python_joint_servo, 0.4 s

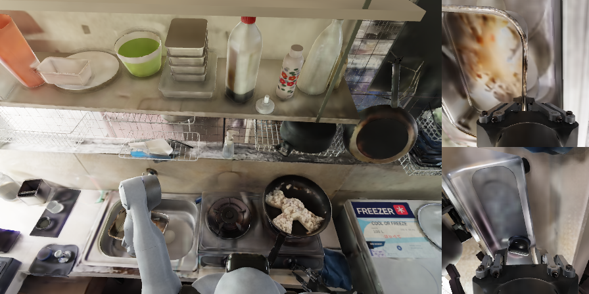R joints -63 -14 -52 117 157 -19 -57, 232 -293 76, 69 61 -39, -58 15 -80, 48. L joints 115 71 -1 -122 -58 13 -22, 328 515 37, 29 40 -87, -96 16 -24, 7. Camera -84 54 1257, 67 2 -74, 5 -100 1
right.servo_j([-1.097, -0.249, -0.915, 2.042, 2.732, -0.331, -0.998])
right.gripper.move(0.048)
left.servo_j([2.008, 1.239, -0.013, -2.123, -1.004, 0.229, -0.391])
left.gripper.move(0.007)

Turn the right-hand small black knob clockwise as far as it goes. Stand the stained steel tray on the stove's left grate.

right.servo_j([-1.077, -0.331, -0.857, 2.079, 2.658, -0.275, -0.880])
left.servo_j([1.882, 1.192, 0.259, -2.241, -0.668, 0.179, -0.613])
left.gripper.move(0.000)
